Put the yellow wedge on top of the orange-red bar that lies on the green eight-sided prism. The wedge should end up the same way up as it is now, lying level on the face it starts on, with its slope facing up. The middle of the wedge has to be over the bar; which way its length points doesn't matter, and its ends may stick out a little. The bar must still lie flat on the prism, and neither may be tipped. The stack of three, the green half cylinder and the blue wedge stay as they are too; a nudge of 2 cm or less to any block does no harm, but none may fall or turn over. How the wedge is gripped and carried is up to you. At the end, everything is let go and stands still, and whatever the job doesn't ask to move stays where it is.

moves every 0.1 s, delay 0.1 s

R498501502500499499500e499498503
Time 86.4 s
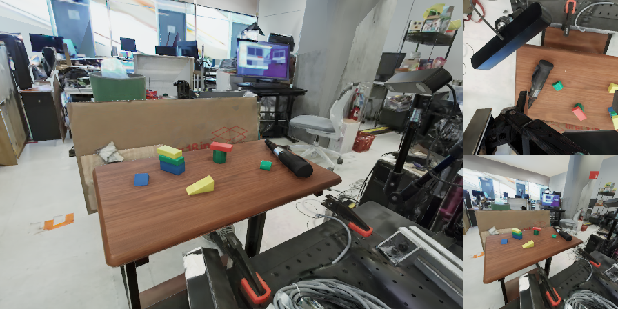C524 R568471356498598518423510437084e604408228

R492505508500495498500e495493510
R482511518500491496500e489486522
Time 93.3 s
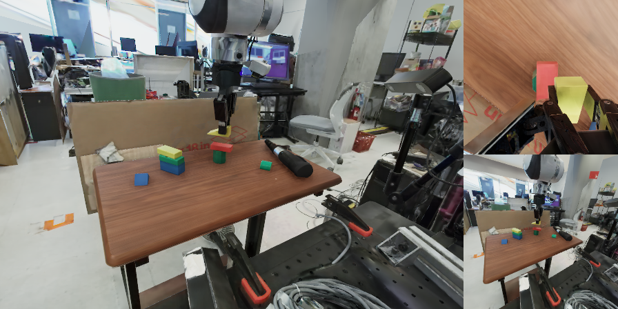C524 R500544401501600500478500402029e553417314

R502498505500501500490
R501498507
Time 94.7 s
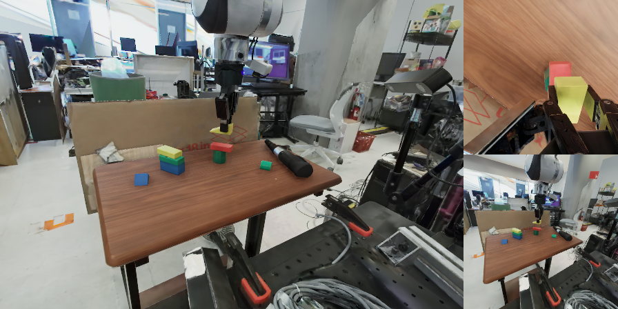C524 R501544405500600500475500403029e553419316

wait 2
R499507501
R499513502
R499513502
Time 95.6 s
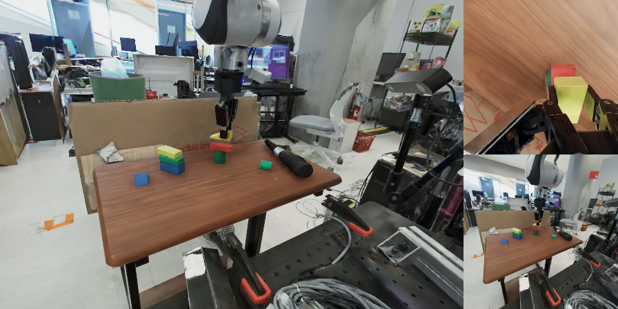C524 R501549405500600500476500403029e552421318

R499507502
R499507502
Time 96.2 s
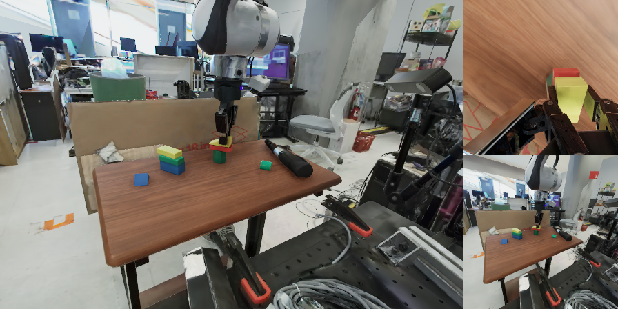C524 R501553405500600500476500403029e551423319

hold
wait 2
R500501500500500500518
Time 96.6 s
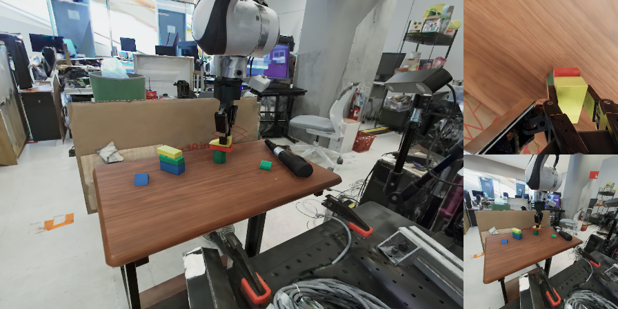C524 R501553406500600500476500403029e551423320

R500500500500500500518
R500500500500500500518
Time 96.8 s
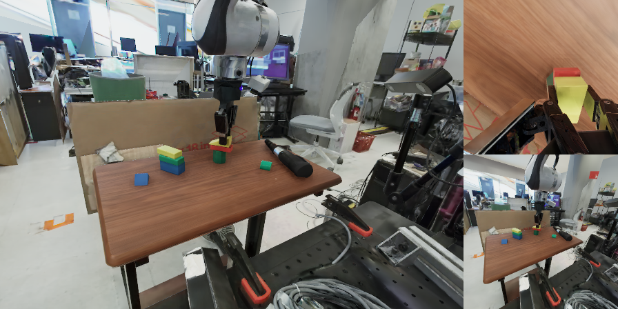C524 R501553406500600500476500403032e551423320

R500500500500500500511
hold
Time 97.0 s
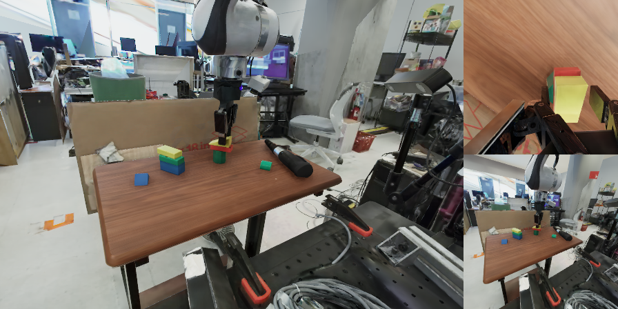C524 R501553406500600500476500403045e551423320

hold
hold
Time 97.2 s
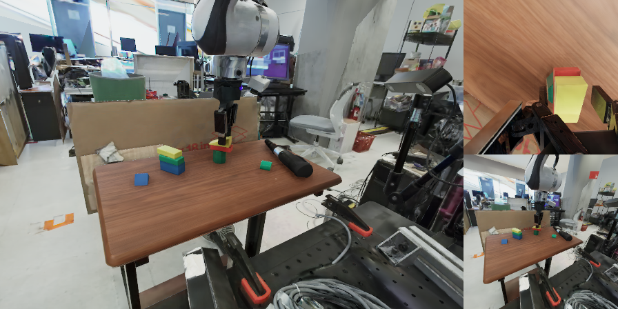C524 R501553406500600500476500403047e551423320

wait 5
R500491500
R500482500
R501466500
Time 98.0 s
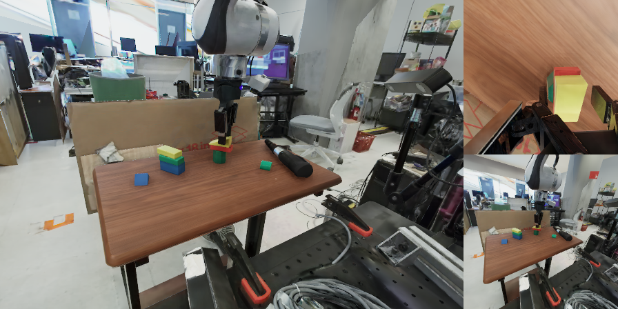C524 R500552406500600500476500403047e551423319

R501458499
R501465498
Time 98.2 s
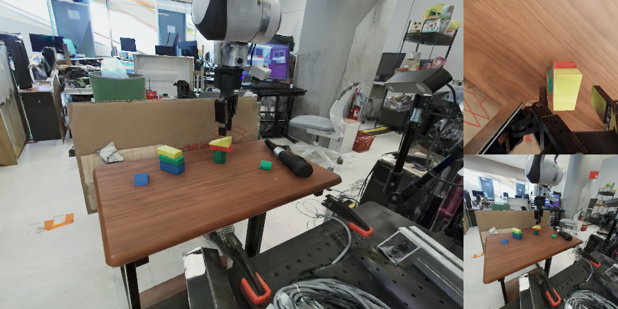C524 R501544406500600500476500403047e553420317

R500477498
R500493500
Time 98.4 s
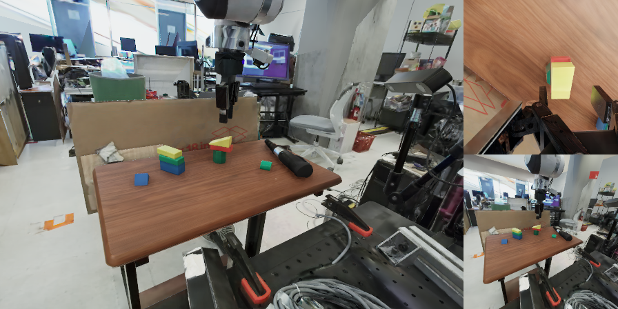C524 R501537406500600500476500403047e554417314

hold
hold
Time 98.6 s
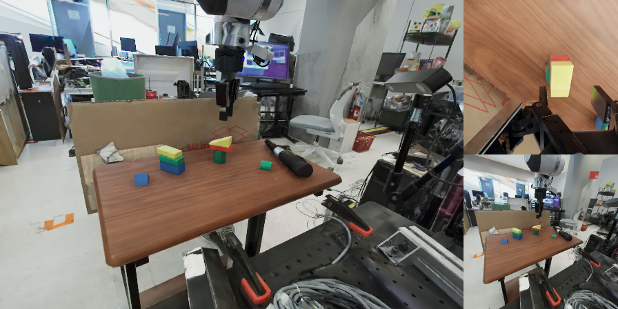C524 R501536406500600500476500403047e555416314

hold
hold
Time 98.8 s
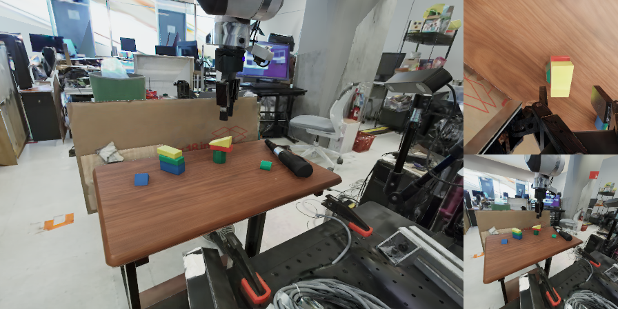C524 R501536406500600500476500403047e555416314

hold
hold
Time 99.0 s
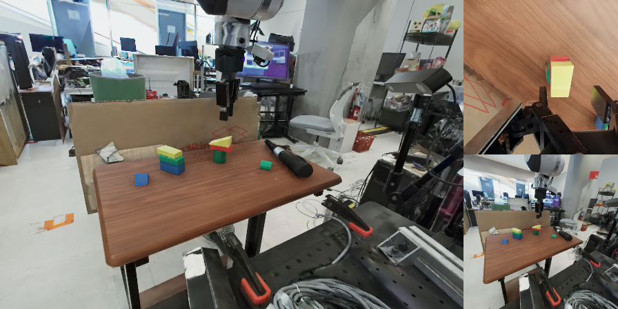C524 R501536406500600500476500403047e555416314

hold
hold
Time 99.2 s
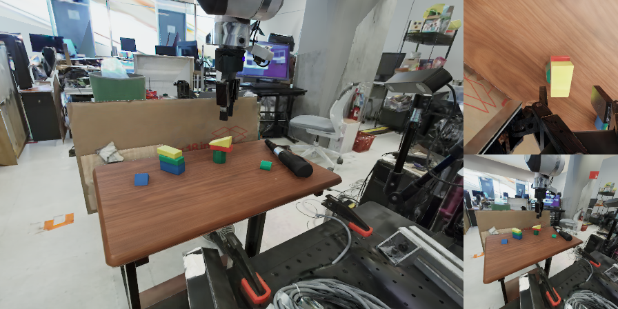C524 R501536406500600500476500403047e555416314

hold
hold
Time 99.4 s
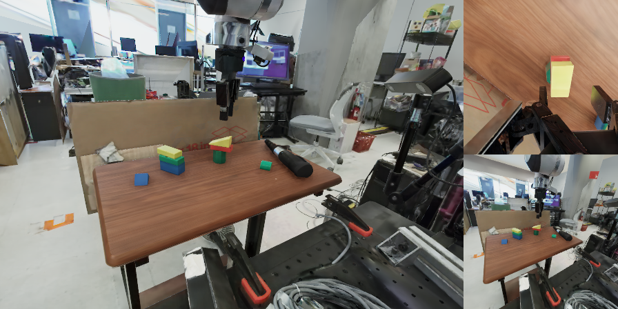C524 R501536406500600500476500403047e555416314

hold
hold
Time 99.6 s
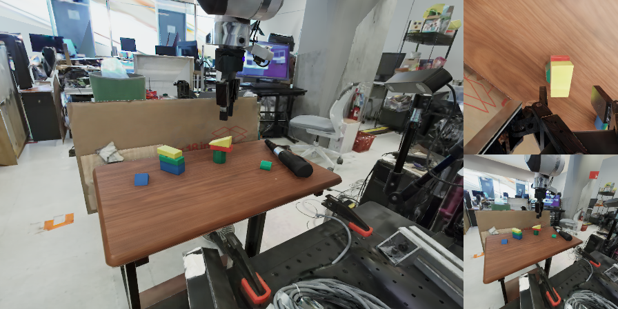C524 R501536406500600500476500403047e555416314

hold
hold
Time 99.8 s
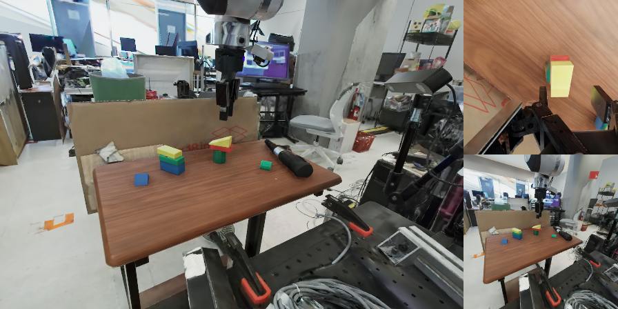C524 R501536406500600500476500403047e555416314

done
